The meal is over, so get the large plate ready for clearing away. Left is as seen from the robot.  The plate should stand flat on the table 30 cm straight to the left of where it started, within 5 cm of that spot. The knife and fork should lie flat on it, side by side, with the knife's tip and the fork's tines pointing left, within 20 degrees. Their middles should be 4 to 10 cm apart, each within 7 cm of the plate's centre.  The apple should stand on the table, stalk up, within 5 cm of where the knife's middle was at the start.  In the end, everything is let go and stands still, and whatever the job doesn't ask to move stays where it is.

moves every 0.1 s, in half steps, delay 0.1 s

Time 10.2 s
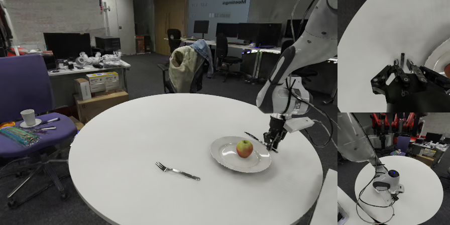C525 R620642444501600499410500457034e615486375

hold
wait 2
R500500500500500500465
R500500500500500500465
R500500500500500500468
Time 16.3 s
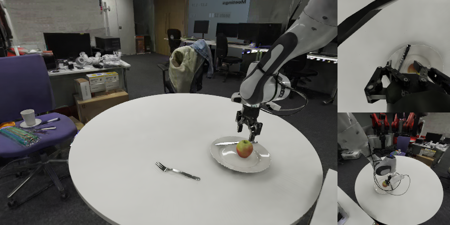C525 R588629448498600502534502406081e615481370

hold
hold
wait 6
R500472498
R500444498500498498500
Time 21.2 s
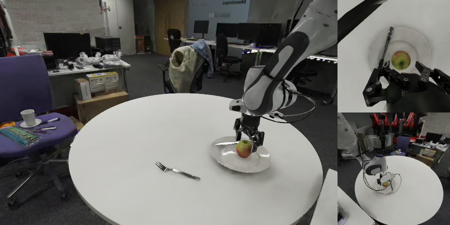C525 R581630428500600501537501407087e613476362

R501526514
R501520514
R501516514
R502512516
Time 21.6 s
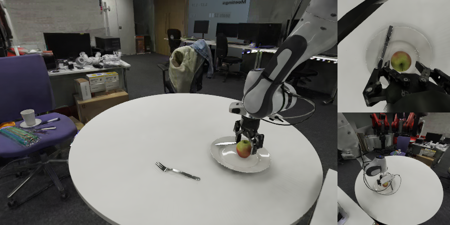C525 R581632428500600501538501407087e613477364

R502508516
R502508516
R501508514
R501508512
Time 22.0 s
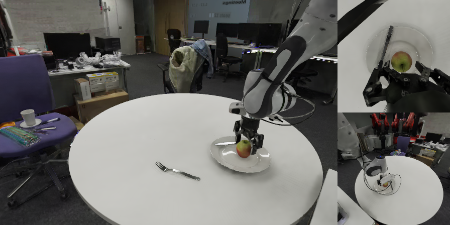C525 R581632429500600501537501407087e613478364

R500506508
R499504504
hold
hold
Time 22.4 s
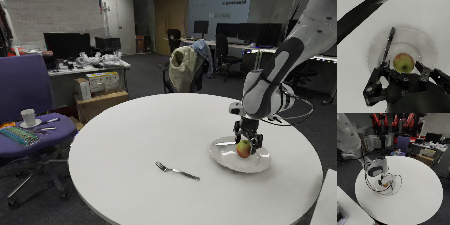C525 R581633430500600501537501407087e612479365

R499498496
R499496494
R501496496
R501496496
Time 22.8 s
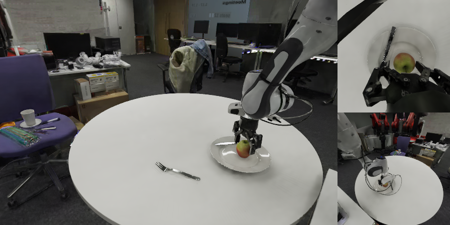C525 R581633430500600501537501407087e612479366

R503496497
R503496497
R503496497
R501496496
R501496496
R501496496
R500496498
R500496498
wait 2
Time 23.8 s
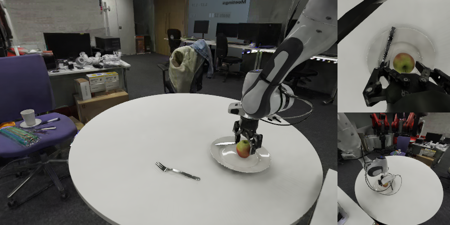C525 R581633430500600501537500407087e612479365

hold
hold
R501502498498500500460
R501502498498500500460
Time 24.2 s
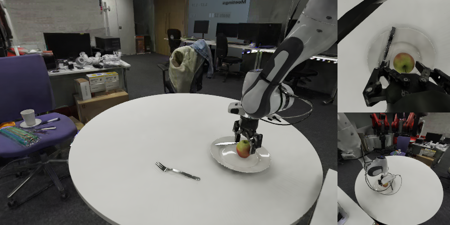C525 R581633430500600501537500407086e612479365

R500500498500500500460
R500500500500500500460
R500502498500500500460
R500502498500500500460
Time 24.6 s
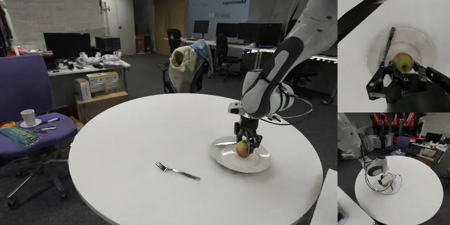C525 R581633430501600500537500407065e612479365

R500502498500500500460
R500502498500500500460
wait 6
R502478501
R505452503
R524442523500506500490
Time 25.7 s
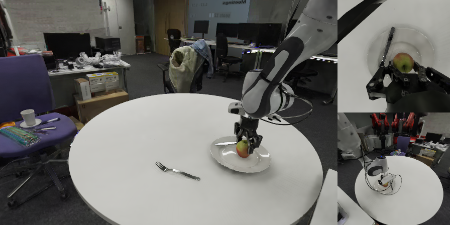C525 R581632430501600500537500407065e613478364

R542436545500512500490
R558442558500514502490
R567460570500516502490
R569478578500516502490
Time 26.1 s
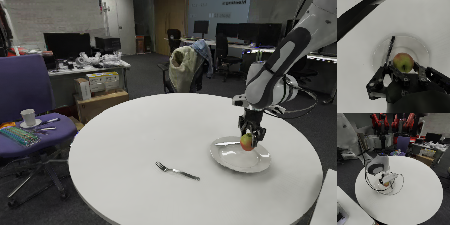C525 R587625434502600500532500405065e615475361

R570490581499514502490
R547496564499508502490
R546502569499508502490
R548506575499510502490
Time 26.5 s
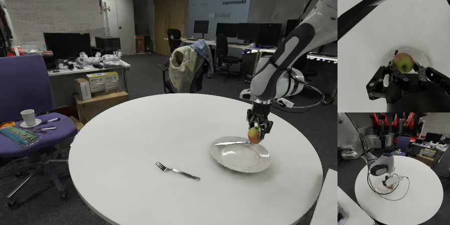C525 R597622442502600501524500403065e619475362

R558506582497512505490
R547508571497508505490
R550520574499508504490
R547530571499508502490
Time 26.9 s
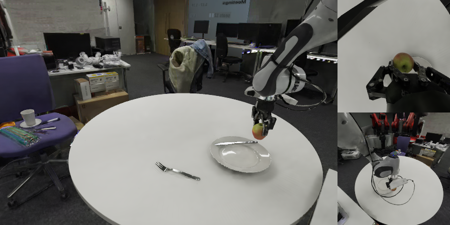C525 R605622450502600501518500402065e620477366

R544536569499508502490
R539534564499506502490
R526540553
R515540542
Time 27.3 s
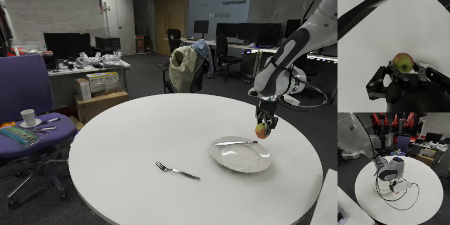C525 R611626456502600501513500401065e621481371

R506540532499500504490
R503536528
R503532530
R503530530
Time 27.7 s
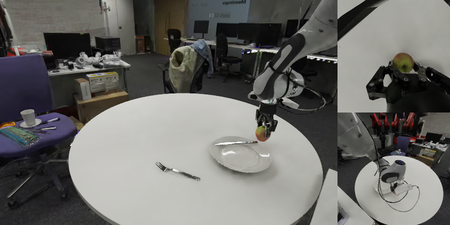C525 R612631457503600498511498401065e621484375

R504528532
R504528532503498505490
R504526532503498505490
R502520532505498505490
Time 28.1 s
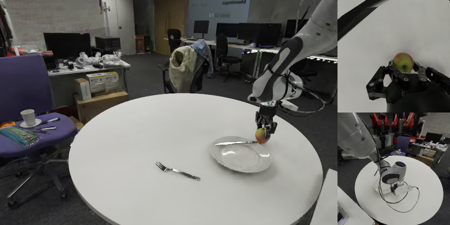C525 R613633457503600498511497401065e621486376

R502516532505498505490
R501512531505498505490
R501510529505498505490
R501510529505498505490
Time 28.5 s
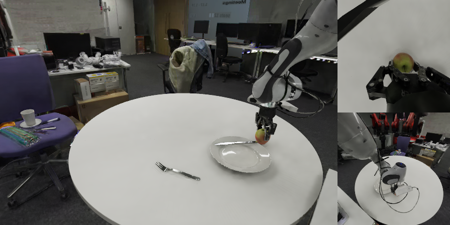C525 R613634457503600498511497401065e621487377

R501510529505498505490
R502510524
R500508516
R498504509
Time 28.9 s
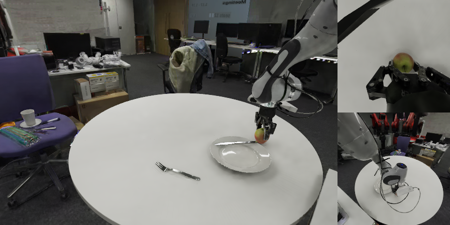C525 R613635460501600500511500401065e621488378

R497502503
R496498499
R497496497
R499496496
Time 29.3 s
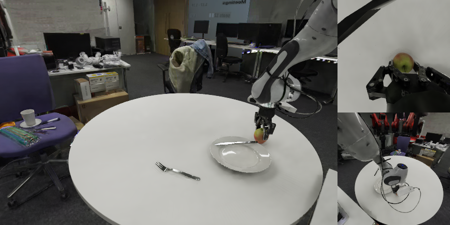C525 R613636461500600500512500401065e621489379

R501498498
R501498498
R501498498
R501498498
R501498498
R499498496
R499498496
R499498496
R499498496
R499498496
R499498496
R501498498
R501498498500500500518
R501498498500500500518
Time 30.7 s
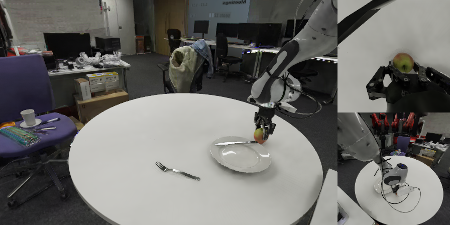C525 R613636461500600500512500401065e621489379

R501498498500500500518
R501496498500500500513
hold
hold
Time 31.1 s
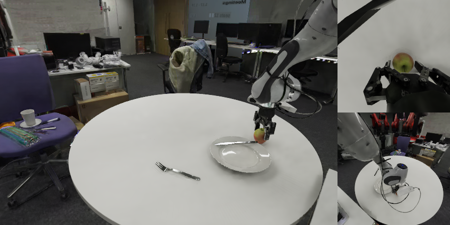C525 R613635461500600500512500401083e621488379

hold
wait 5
R500478500
R500452500
R479422491
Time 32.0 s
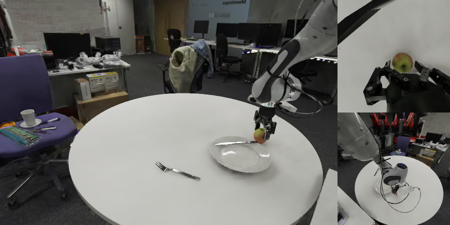C525 R613634461500600501512501401083e621487378

R461398477
R436420460496502499500
R419450448496506499500
R412482444495508497500
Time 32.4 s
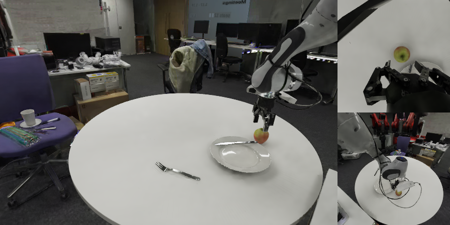C525 R607623460499600502512502401083e621482372

R411504442495508497500
R419512450497508495500
R430510460499508496500
R443506471501506496500
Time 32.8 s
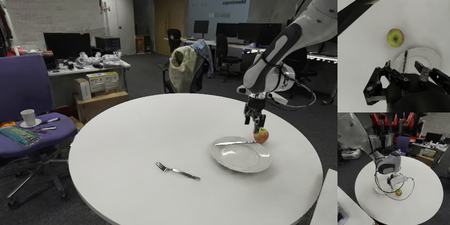C525 R593622452499600499510500401083e617479368

R456502480501506496500
R466502486503504495500
R473502490503504495500
R478502493503504495500
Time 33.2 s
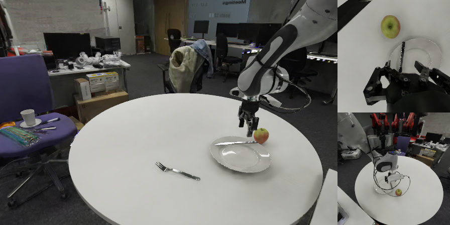C525 R586623448499600498508499400083e614479367

R480500495503504497500
R483500496
R483500496
R480502495
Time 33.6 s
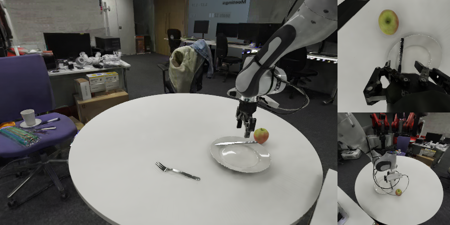C525 R583623447499600498508498400083e613479367

R483502496
R487500499
R494500501503502495500
R497500505503502495500
